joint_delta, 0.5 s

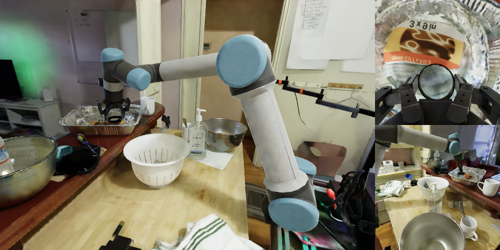R joints -194 -62 74 -119 -100 29, 749 -96 231, 24 -24 -94, -70 -71 0, 56. Camera 247 613 529, 20 -91 -37, -97 -23 4

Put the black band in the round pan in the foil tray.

R500511525465500501460
